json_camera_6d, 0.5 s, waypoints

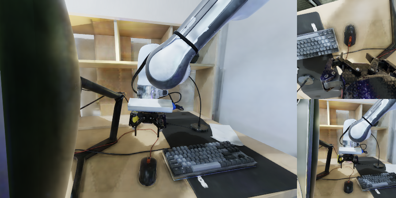R -6 157 430, -3 97 24, -100 -4 4, 90. Camera 338, 0 -99 -16
{"arm": {"position": [-0.006, 0.157, 0.430], "rotation": [-0.052, 0.240, -0.969, -0.998, -0.044, 0.042], "gripper": 0.090}}

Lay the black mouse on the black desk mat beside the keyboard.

{"arm": {"position": [0.001, 0.184, 0.372], "rotation": [-0.073, 0.158, -0.985, -0.997, -0.013, 0.072], "gripper": 0.090}}
